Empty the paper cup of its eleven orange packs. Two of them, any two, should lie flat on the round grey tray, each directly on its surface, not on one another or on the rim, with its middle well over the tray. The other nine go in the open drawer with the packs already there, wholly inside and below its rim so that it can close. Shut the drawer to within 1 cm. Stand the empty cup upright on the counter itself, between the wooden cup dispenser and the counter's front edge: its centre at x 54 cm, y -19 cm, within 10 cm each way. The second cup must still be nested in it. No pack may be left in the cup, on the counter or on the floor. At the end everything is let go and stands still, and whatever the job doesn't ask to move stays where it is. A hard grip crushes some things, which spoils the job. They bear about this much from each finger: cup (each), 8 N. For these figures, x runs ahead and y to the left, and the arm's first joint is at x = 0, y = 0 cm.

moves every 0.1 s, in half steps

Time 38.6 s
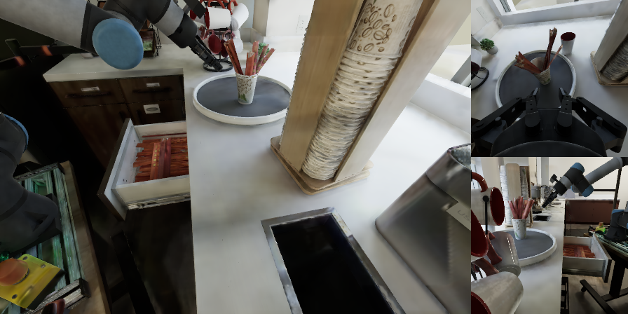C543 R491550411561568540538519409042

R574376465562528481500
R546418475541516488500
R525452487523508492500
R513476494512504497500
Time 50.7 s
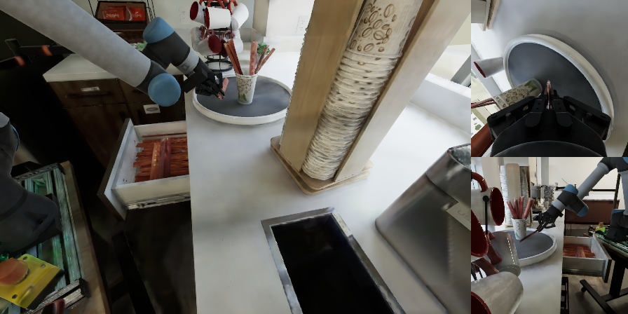C543 R491586426557577530418557508005

R505526526502510505496
R504510514
R503502507
R504498505
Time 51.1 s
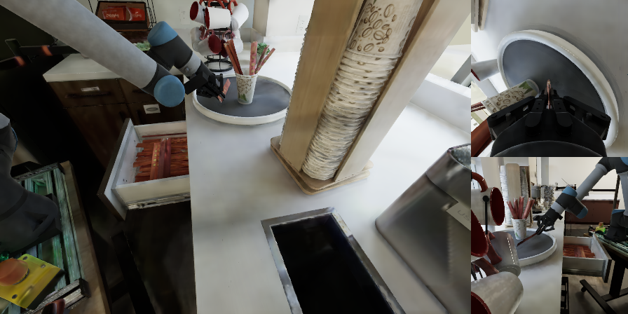C543 R492589428556577529418556511005

R503496503
R503496501
R502496499
hold
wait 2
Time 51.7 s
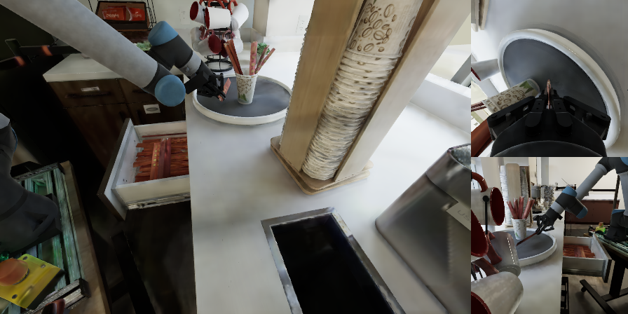C543 R492589429556577529418556511005

R500498500500498500515
R500498500500498500515
R500498500500500500515
R500498500500500500515
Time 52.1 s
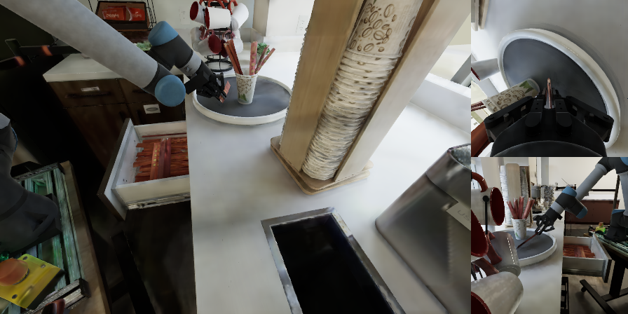C543 R492589429556577530418556510012

R499498498500500500508
hold
hold
hold
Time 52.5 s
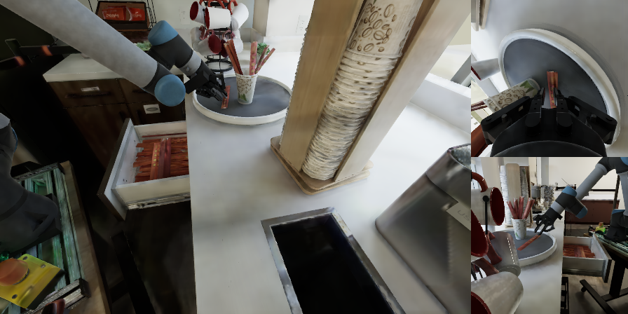C543 R492588428556577530418556510020

hold
hold
hold
hold
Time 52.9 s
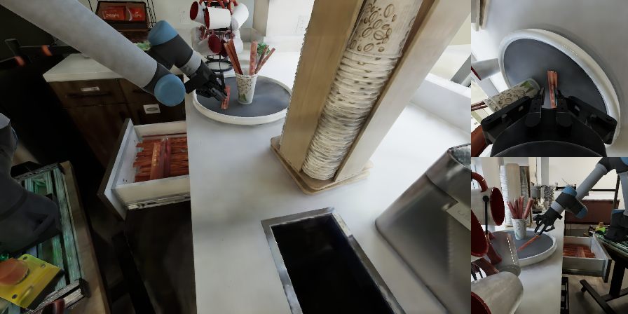C543 R492588428556577530418556510020

R500490500500500500506
R500478500500500500506
R500474500500500500506
R501474502500500500520
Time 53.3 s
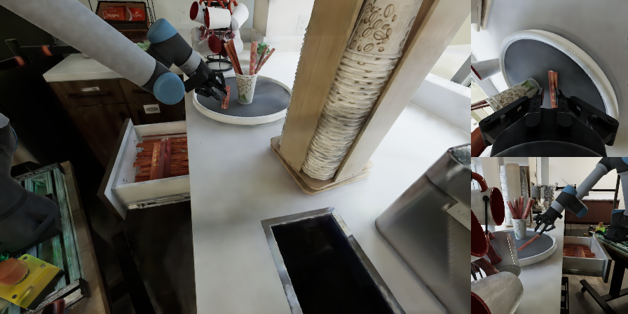C543 R492587428556577529418556510025

R503476501500500500516
R503478503500500500527
R503480503500500500527
R503484503502500499518
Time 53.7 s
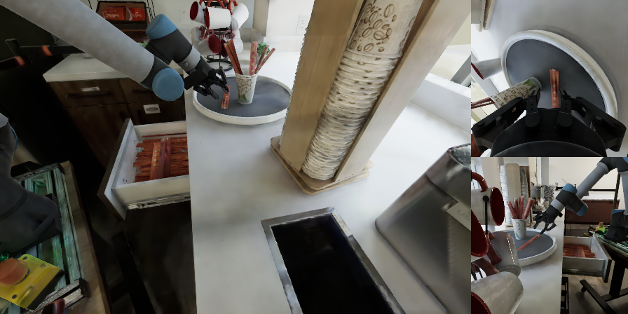C543 R492585428556578529417555510045

R503488503502500499514
R503490503
R503492503
R503494503
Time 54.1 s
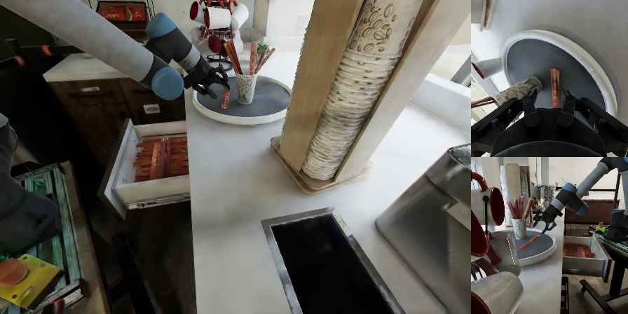C543 R492584428556578529417555510054

R503494503
R503496503
R503496501
hold
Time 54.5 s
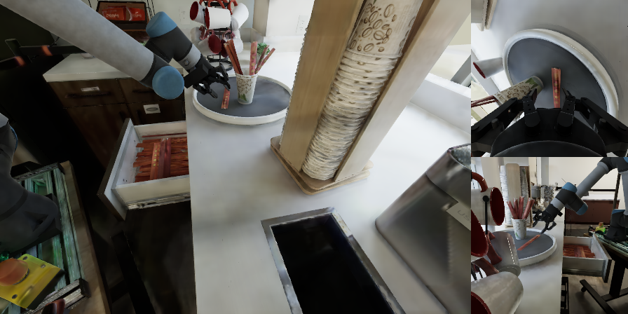C543 R492584428556577530418556510054

hold
R497498493499498498500
R487488471499488494500
R474474442500478485500
R455462410497464475500
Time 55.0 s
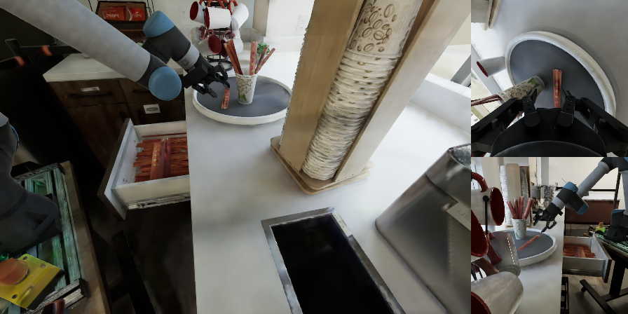C543 R491582426557576532419558507054

R436450386497454464500
R417444373493448455500
R404444374491448451500
R402450389491454451500
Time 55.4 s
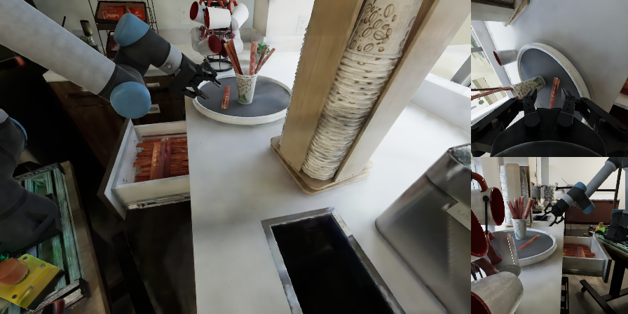C543 R484576413561568542428569493054

R418462414491464460500
R440476444495476474500
R461488467495486485500
R477498482497494493500
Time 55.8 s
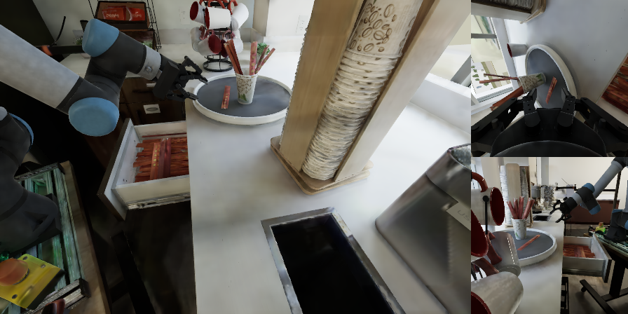C543 R475570403564559549442579481054

R487502491
R493504494
R494506496
R497506497
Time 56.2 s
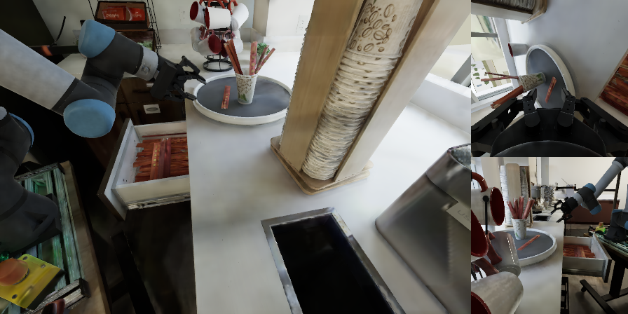C543 R474570403565559549443580480054

R497504499
hold
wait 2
R503498503501498497500
R512490508499494492500
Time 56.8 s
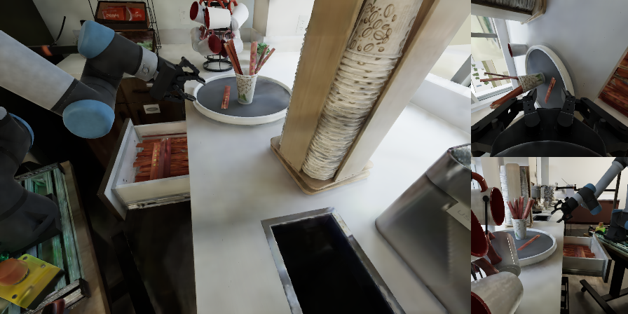C543 R474571402565559549443580480054

R525478513497486484500
R541462519492478473500
R557446525489470461500
R572432529485464447500
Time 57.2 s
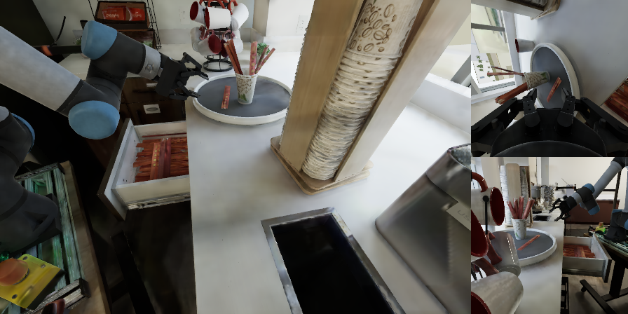C543 R478567404566553552453584474054

R585418532479460435500
R592410533474456424500
R595402532470454415500
R594400528466454406500
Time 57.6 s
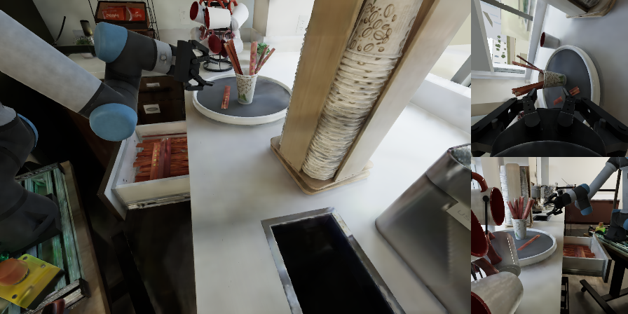C543 R487558408570541559480590461054

R591400523461454399500
R585404519459458394500
R578410513455462391500
R569418508454466389500
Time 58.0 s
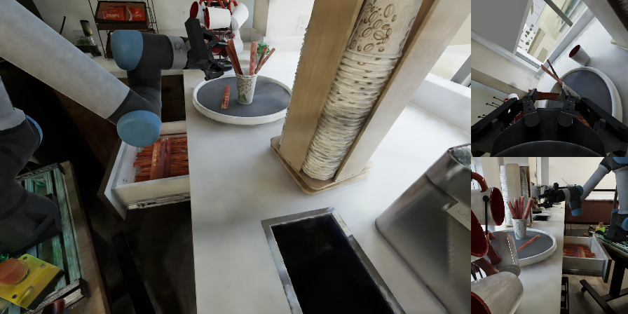C543 R498544411570518569532578447054

R561428503455470391500
R552438499457476394500
R544450496458480401500
R534462493462484410500
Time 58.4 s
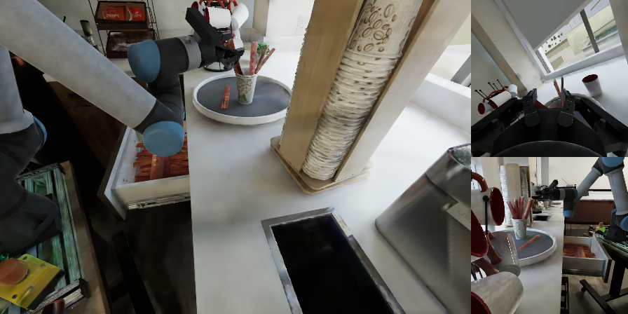C543 R504537411567503574563550441054

R527472492467488421500
R521480493473492435500
R515488495479494454500
R511494495487498471500
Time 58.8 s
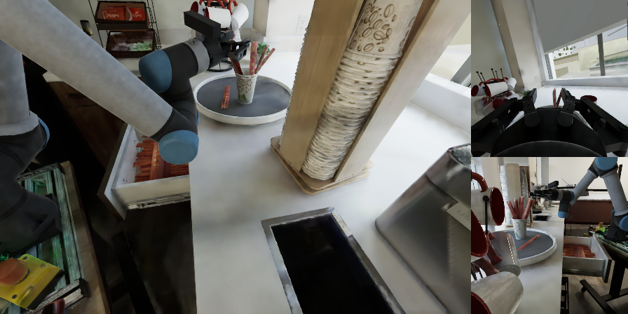C543 R507533410563492578577519440054

R507498497493498484500
R505500498496500491500
R504500500
R504502500
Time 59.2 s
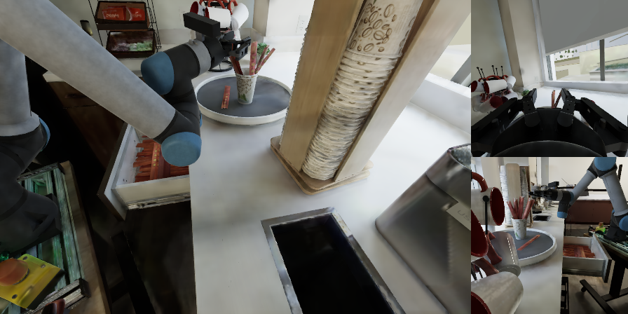C543 R507533410562490578579512439054

R504502500
hold
hold
hold
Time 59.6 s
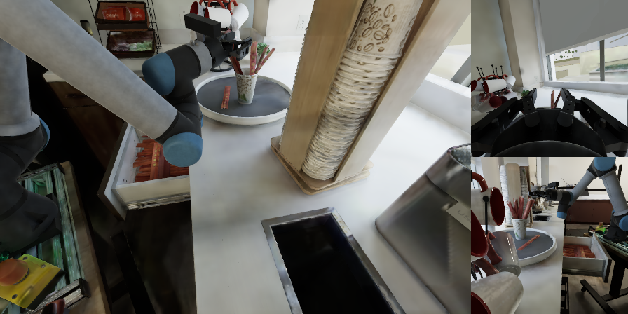C543 R508533410562490578579511439054

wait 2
R528520527501502502500
R573566584502508504500
R592592612502510505500
R578584601500508504500
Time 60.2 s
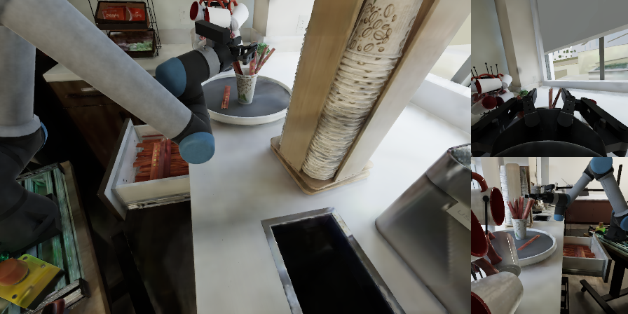C543 R513537415563490577578512438054

R553562575500506504500
R529538544
R512520523
R506510513
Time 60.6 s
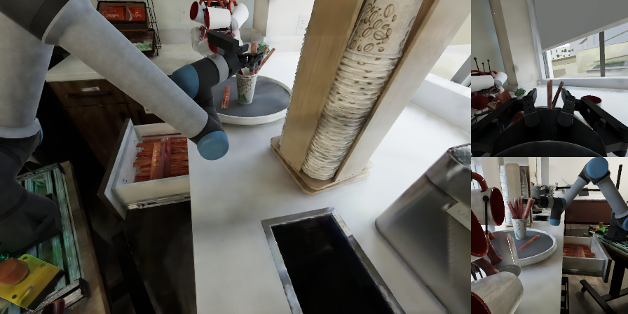C543 R519544423565491576576514436054

R502506505
R500502504
hold
hold
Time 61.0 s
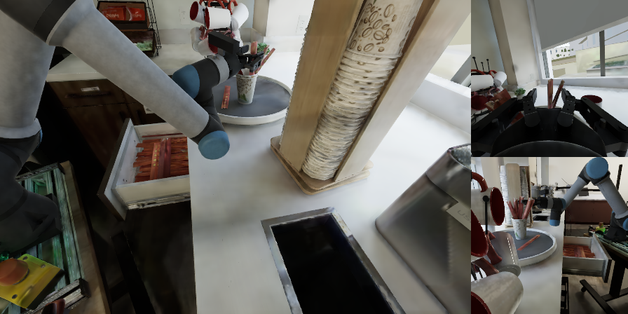C543 R520545424565492575576514436054

hold
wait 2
R499498498499500498460
R499496498499500498460
R499496498501500497460
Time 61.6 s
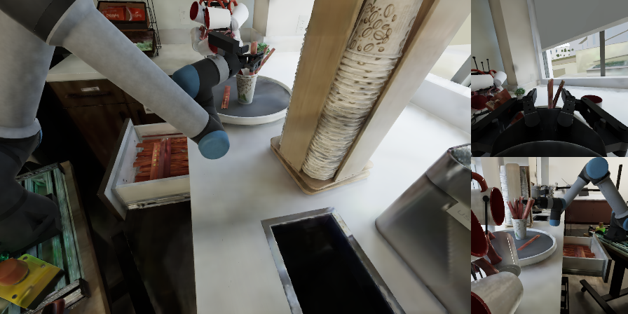C543 R520545425565492575576513436048

R499496498
R499496498502500499460
R501498497500500500473
R501498497500500500486
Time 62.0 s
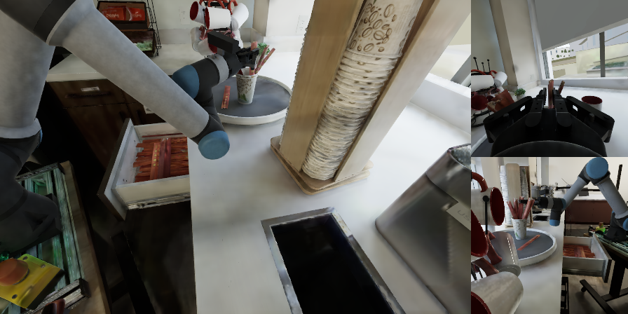C543 R519545424565491575576513436014

R502500499500500500487
R501490497500500500494
R498482495
R499474492
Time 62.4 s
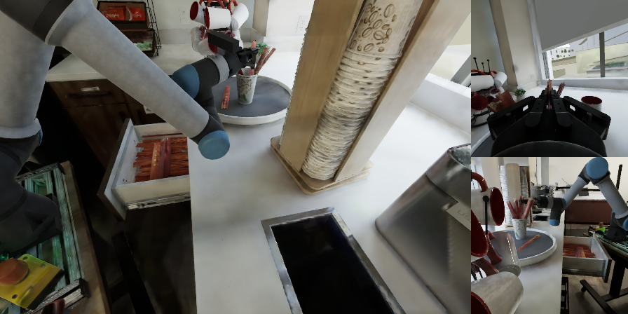C543 R520544424565491575576513436005

R496468491
R496466491
R496464491
R497472493
